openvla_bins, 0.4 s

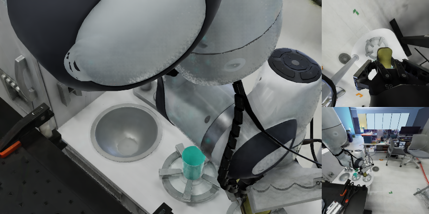R 167 162 850, 0 63 78, -97 18 -15, 40. Camera 885, 0 -62 -79

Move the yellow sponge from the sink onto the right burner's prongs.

132 145 144 128 128 128 0
